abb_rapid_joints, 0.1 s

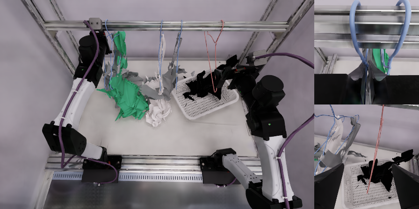R joints 10 47 75 -29 -4 0, 266 -251 458, 97 24 -1, 24 -97 -1, 88. L joints -10 82 85 -3 -11 -1, 470 263 426, 100 3 -2, 3 -100 0, 6. Camera -178 4 957, 50 2 -87, 2 -100 -1
T_ROB_R: MoveAbsJ [9.5,47.1,75.3,-28.9,-4.4,-0.1], vmax, fine, tool0;
T_ROB_R: g_MoveTo 88.1;
T_ROB_L: MoveAbsJ [-9.8,82.3,84.7,-2.7,-10.9,-0.6], vmax, fine, tool0;
T_ROB_L: g_MoveTo 6.1;

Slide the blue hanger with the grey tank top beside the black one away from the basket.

T_ROB_R: g_MoveTo 88.4;
T_ROB_L: MoveAbsJ [-8.9,82.2,85.6,-3.5,-10.6,-0.6], vmax, fine, tool0;
T_ROB_L: g_MoveTo 0.0;
